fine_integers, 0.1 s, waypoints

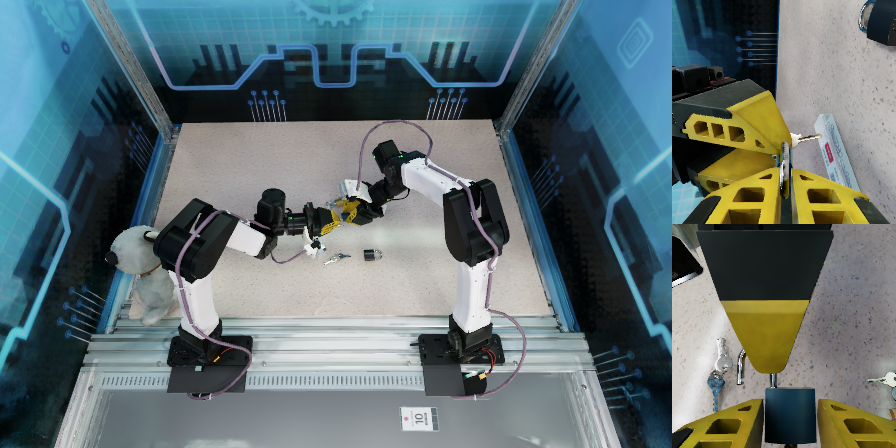R 332 -38 102, -16 72 -67, 98 20 -2, 24. L 316 -3 103, 21 -95 -22, -6 21 -98, 4. Camera -190 -7 946, 51 0 -86, -1 -100 -1
33160,-3752,10169,-15244,-18549,-6576,2443,31573,-335,10252,-2740,23445,-18836,365

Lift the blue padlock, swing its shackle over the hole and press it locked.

33145,-4024,9801,-15245,-18550,-6575,0,31481,-350,10222,-6992,24227,-20169,0
